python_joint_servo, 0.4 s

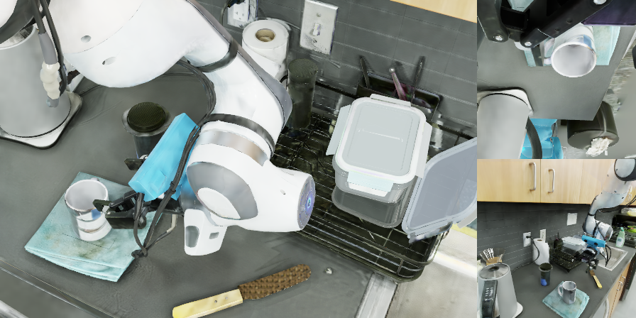R joints 5 32 -35 -131 66 87 13, 405 7 176, 1 93 -36, -100 1 0, 89. Camera -51 -419 918, 60 27 -76, 41 -91 0
arm.servo_j([0.087, 0.555, -0.610, -2.283, 1.152, 1.520, 0.223])
arm.gripper.move(0.089)

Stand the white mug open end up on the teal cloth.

finish()
